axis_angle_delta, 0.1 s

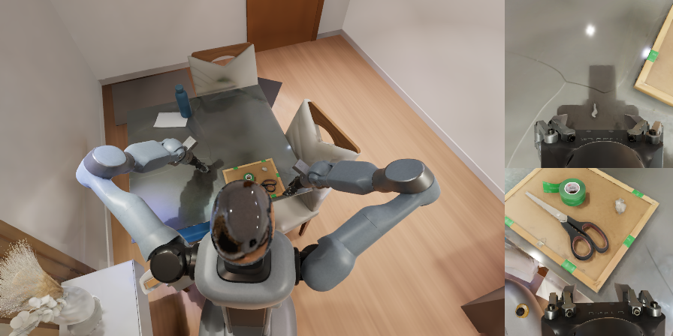R 440 -167 58, 23 36 -91, 84 -54 0, 56. L 568 251 37, 32 -29 -90, -67 -74 0, 84. Camera -192 -31 1198, 55 3 -83, 4 -100 0

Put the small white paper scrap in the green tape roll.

right position: 0.0 0.0 0.0; rotation: -0.18 -0.58 -0.79 0.1; gripper: 5.6
left position: 0.3 -0.1 -1.1; rotation: 0.02 0.35 -0.94 1.7; gripper: 7.2
